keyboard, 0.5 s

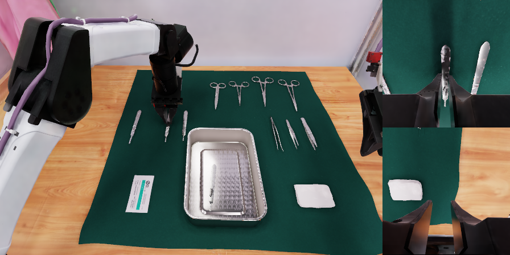R 346 375 316, -1 93 36, 100 1 0, 28. L -70 477 518, 0 98 22, 100 1 -5, 10. Camera 494, -1 70 71, 100 1 0

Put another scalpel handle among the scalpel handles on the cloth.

L> d5 r41 s14 i2 l1 z15
